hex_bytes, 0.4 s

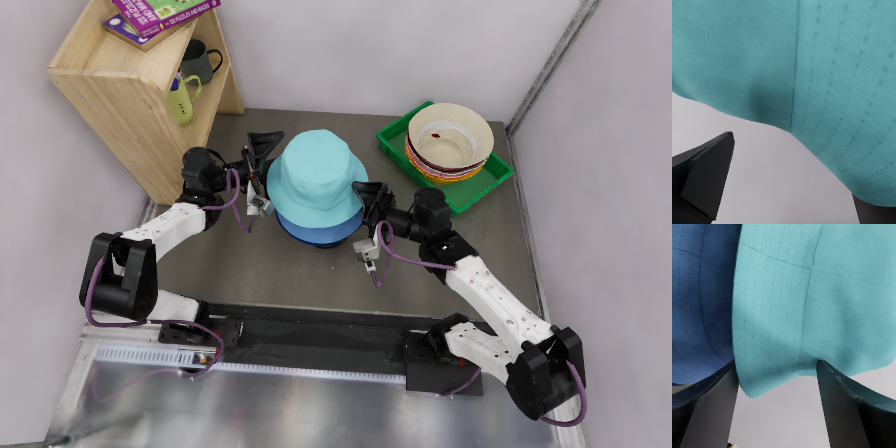R 53 693 437, -87 23 44, -21 -97 9, 61. L -121 661 544, 96 -4 27, 2 100 7, 86. Camera 958, 0 88 47, 100 0 0

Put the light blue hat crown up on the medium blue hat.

8007FE8068027FA8084C37FC8028057F97F37FF000
